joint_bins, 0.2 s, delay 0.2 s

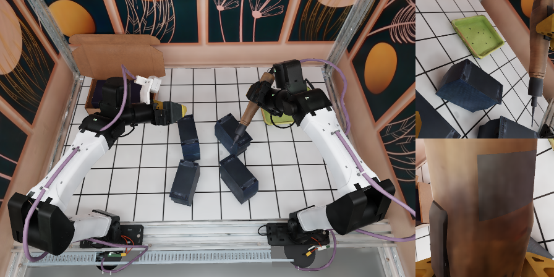R joints 20 79 81 -48 -6 44, 358 -171 268, 63 30 -72, -20 -82 -53, 44. L joints -18 73 62 -19 40 -22, 314 85 280, 42 -82 -38, -55 -56 61, 91. Camera -166 -7 939, 49 -1 -87, -2 -100 0

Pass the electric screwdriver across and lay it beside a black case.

101 154 147 92 134 159 0 105 179 189 67 79 98 252
